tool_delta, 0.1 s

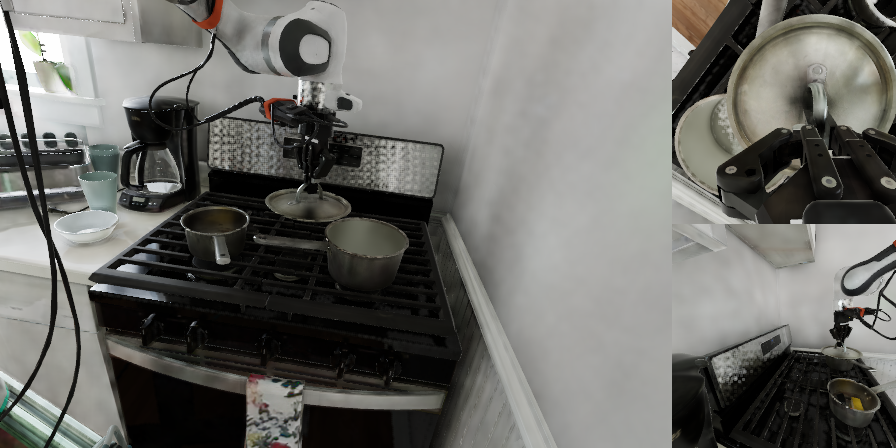R -31 257 749, -2 100 -3, -58 1 82, 13. Camera 480, 4 41 91, 99 -10 0

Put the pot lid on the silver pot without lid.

R536530504502498500487
